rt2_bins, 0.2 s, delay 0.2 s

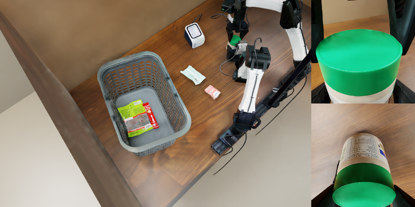R 378 -150 89, -24 11 -96, -48 -87 2, 65. L 365 -141 41, 80 -59 -12, -59 -81 -1, 65. Camera -71 844 1190, 35 -30 -89, -65 -76 0

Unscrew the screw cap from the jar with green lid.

0 128 129 129 128 127 173 118 128 128 128 128 128 128 194
